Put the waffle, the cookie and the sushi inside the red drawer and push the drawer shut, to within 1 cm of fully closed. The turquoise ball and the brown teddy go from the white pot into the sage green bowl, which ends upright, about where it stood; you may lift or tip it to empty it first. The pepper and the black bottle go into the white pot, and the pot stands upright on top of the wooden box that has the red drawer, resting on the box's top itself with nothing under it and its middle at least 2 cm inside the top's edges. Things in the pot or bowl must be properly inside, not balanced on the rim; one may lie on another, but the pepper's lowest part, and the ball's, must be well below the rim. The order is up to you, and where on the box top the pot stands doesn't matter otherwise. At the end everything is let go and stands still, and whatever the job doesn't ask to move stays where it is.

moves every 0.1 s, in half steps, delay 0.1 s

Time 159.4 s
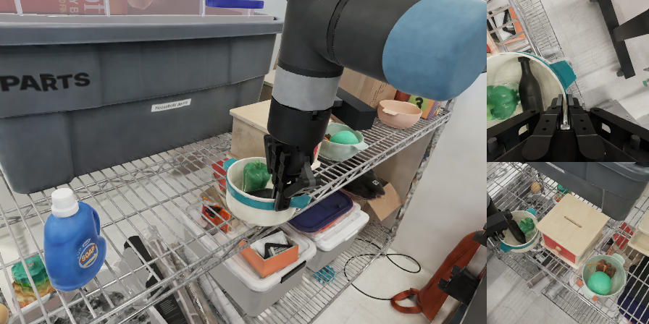C530 R519569342498600503535504406005

R488390495
R494378500
R496368504
R496368504
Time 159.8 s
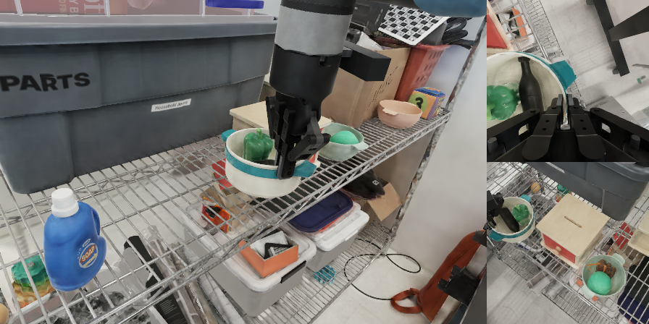C530 R518552341499600503535503406005

R496410504
R496454502
R498490502
R498492502
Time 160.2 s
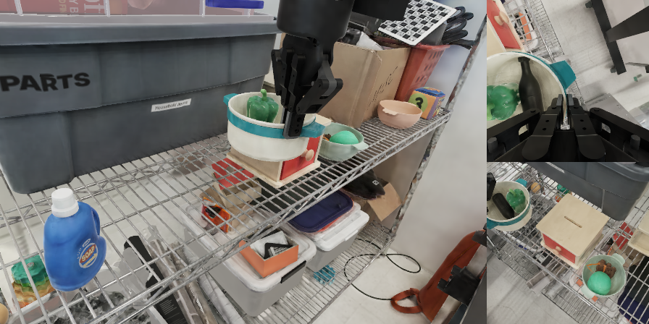C530 R518539341499600503535503406004

R498492502
R498492502
R498494502
R498496502
R498496500
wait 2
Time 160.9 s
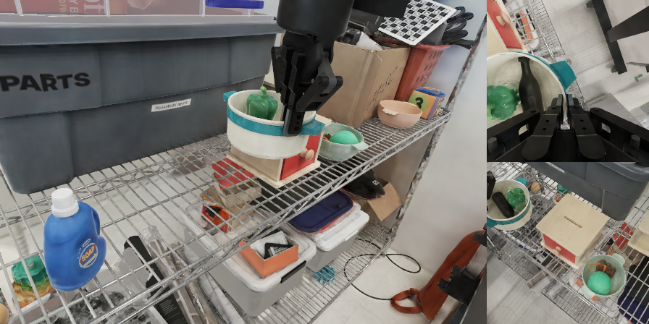C530 R517539341498600504535504406004

R508500552
R534502666
R572508765
R562510700
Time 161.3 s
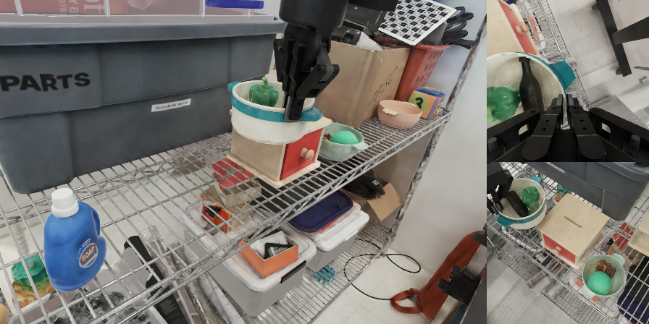C530 R520538358498600504535505406004

R555514634
R522510546
R517510539
R502510498
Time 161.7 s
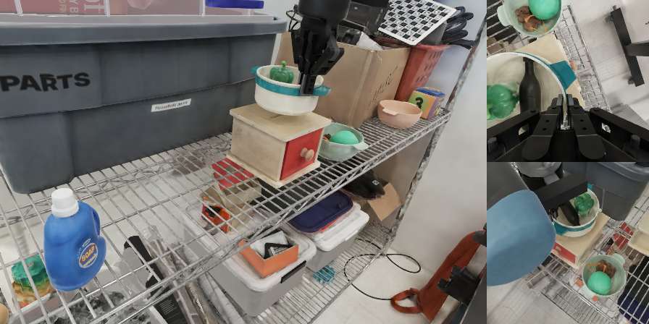C530 R529539382498600504535505406004

R502508498
R502508498
R502508498
R502508498
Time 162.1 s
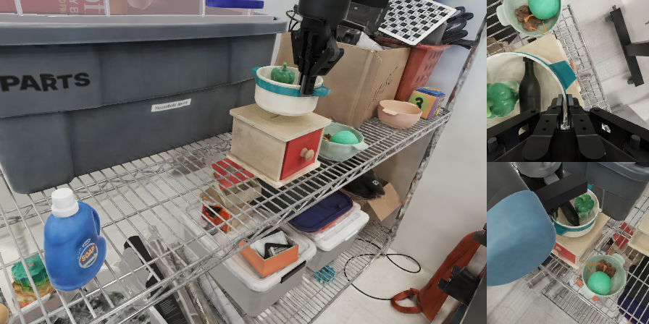C530 R529539382498600504535505406004

R502506498
R502504498
hold
hold
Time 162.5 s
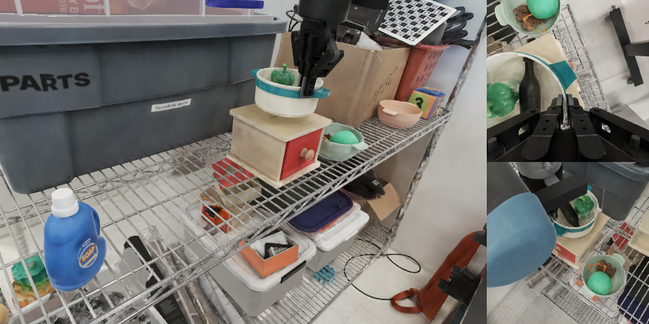C530 R529540382498600504535504406004

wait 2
R500506500
R500510498
R498512498
R498512498
R498512498
R498512498
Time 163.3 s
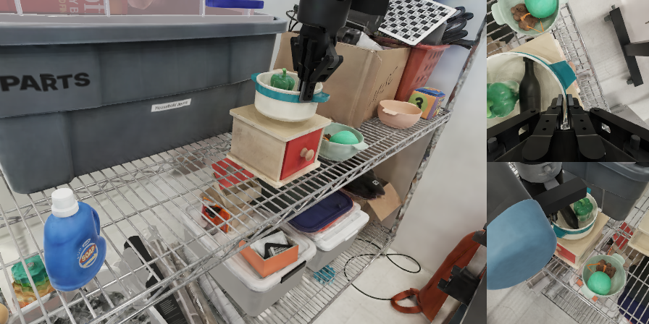C530 R529542382498600504535504406004

R498506498
R496504500
R496500498502500500522
R496500500502500500522
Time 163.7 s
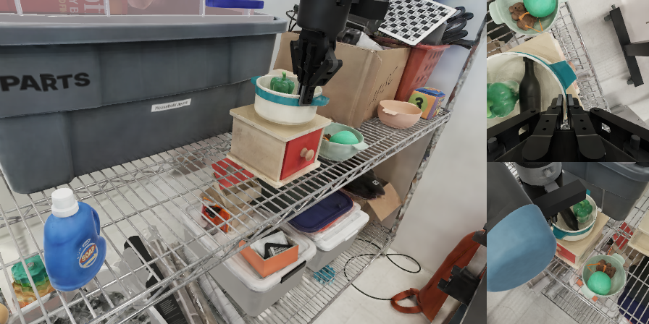C530 R529543382498600503535504406004

R498498500502500500522
R498496500500500500509
hold
R498496500
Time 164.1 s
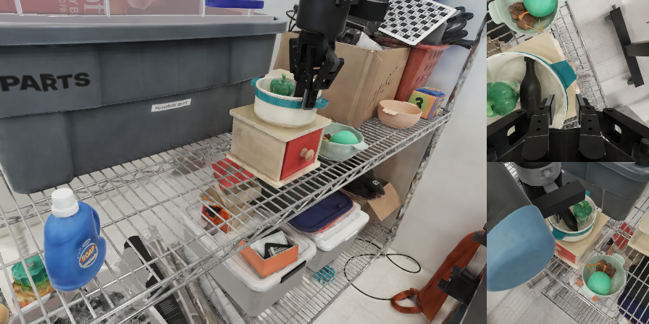C530 R529543382498600504535504406026

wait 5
R500490500
R500480500
R500460500
R500444500
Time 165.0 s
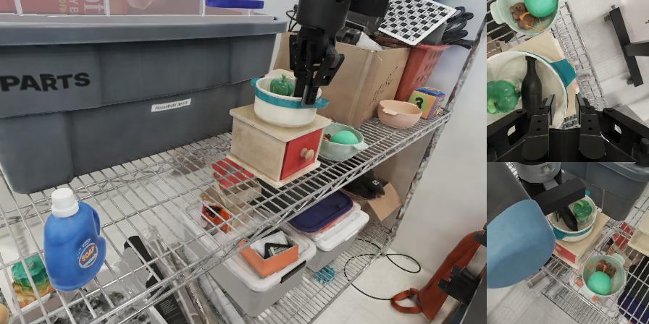C530 R529541381499600504535504406026

R500456500
R500478502
hold
hold
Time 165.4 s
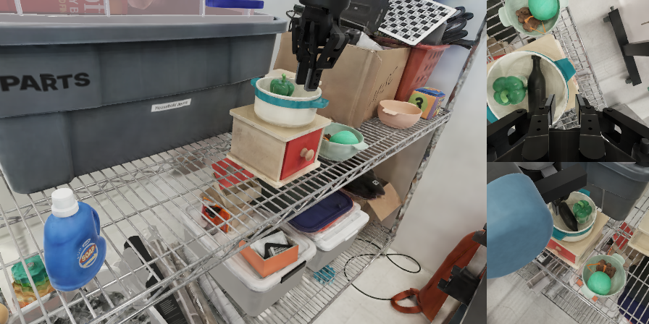C530 R529535382498600504535504406026

hold
R522466474500500500540
R544434450500500500540
R563408431500500500540
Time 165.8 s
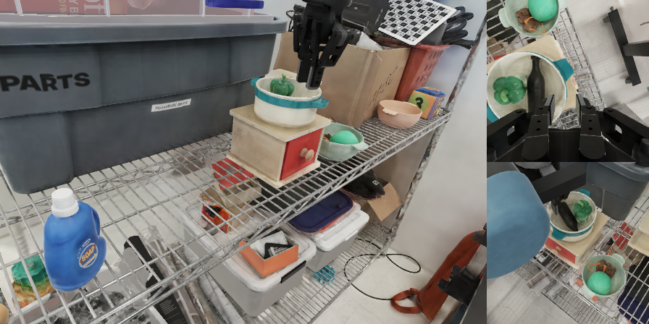C530 R530532379498600504535504406034

R563408433500500500540
R540442455500500500532
R518474480500500500519
R502502498500500500506
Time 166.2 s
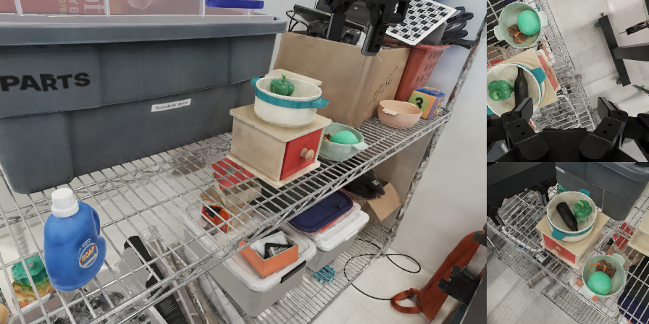C530 R539518369498600504535505406082

R502504498
R502504498
R502504500
hold
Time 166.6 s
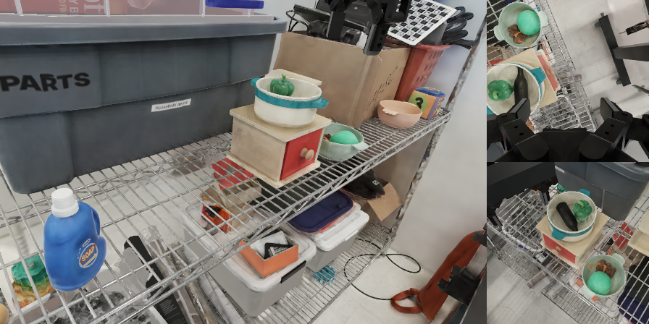C530 R539518369498600504535505406085

hold
hold
hold
hold
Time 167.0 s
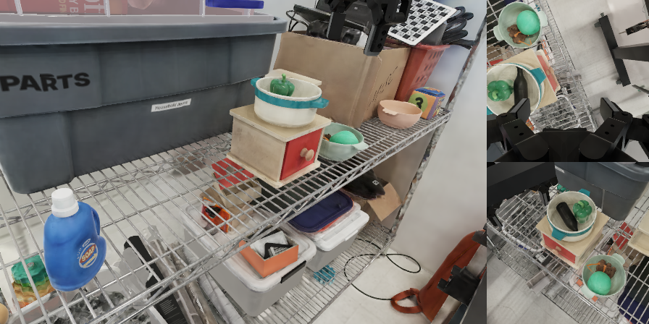C530 R539518369498600504535505406085

hold
hold
hold
hold
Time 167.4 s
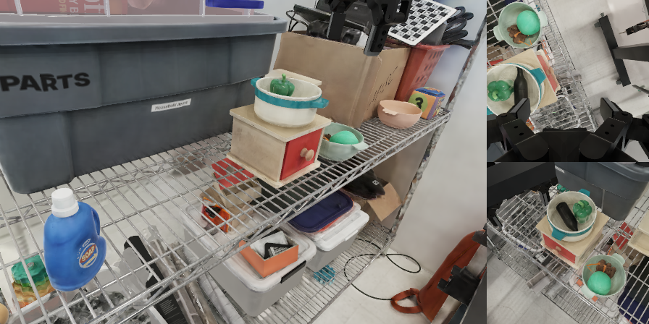C530 R539518369498600504535505406085

done
